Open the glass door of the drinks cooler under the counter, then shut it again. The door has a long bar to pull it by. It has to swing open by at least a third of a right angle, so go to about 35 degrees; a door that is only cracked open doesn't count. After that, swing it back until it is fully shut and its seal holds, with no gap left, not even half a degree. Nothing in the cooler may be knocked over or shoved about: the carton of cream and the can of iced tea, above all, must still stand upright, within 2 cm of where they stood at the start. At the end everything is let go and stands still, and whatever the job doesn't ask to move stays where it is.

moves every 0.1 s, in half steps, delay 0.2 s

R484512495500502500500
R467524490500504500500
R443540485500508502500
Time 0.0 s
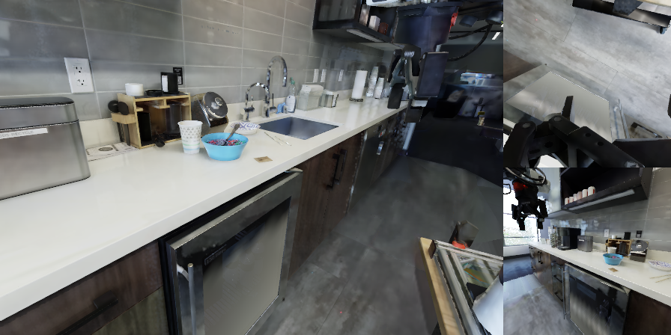C523 R569521360509599508483509402088e672454306

R425554478498510502500
R427552478496510502500
R425554476496512502500
R421556475496512502500
R415558473496512502500
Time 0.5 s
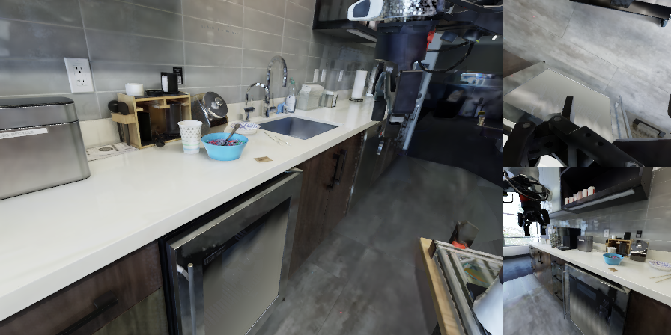C523 R560528358508599508479509403088e666450308

R433544476496510502500
R431544476496510502500
R425542478496512502500
R413546475496514504500
R429536478496510502500
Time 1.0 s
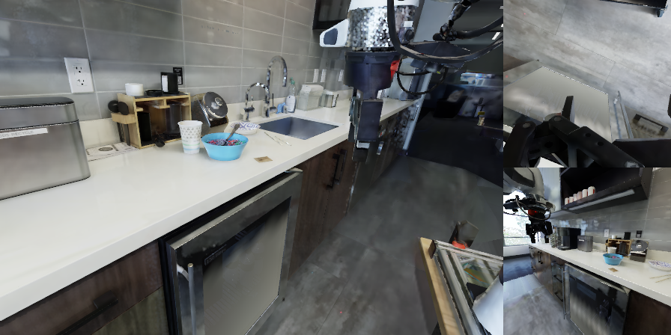C523 R550537355508599507475509404088e656445312

R425540480496510502500
R421544479496512502500
R411550477496514502500
R427538480496512502500
R425542480496510500500
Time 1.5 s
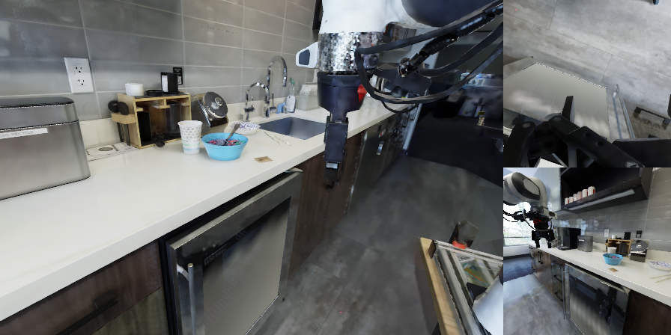C523 R538546353507600506469508405088e643441316

R421546479494512502500
R411552479496512502500
R427542482496510502500
R425546482496512502500
R421550483496512502500
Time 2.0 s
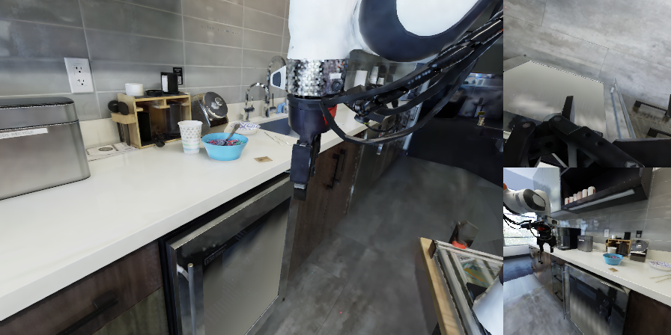C523 R527555350507600505464507407088e629439321

R413556483496514502500
R429544486498510502500
R426548490498510502500
R422552492498510502500
R416558493500512502500
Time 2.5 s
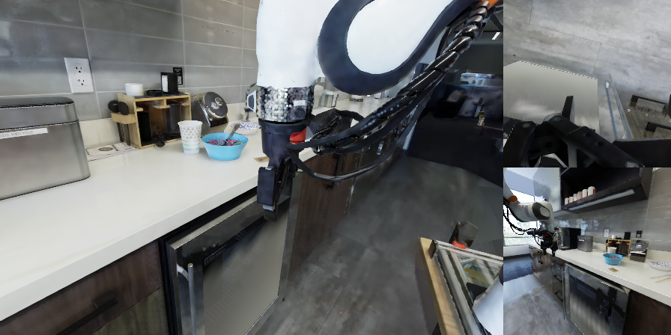C523 R516565348506600502459504409088e614440326

R430546494500510500500
R428552494500510500500
R422554496500510500500
R416562497502512502500
R430550498502508502500
